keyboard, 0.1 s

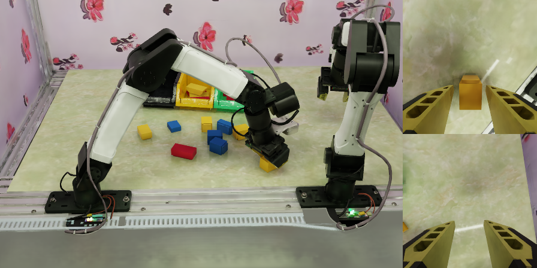R 378 627 1135, 5 93 37, 99 0 -15, 47. L 180 720 968, 28 94 20, 59 -1 -80, 52. Camera 748, 0 55 83, 100 0 0

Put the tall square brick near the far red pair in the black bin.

L> x2
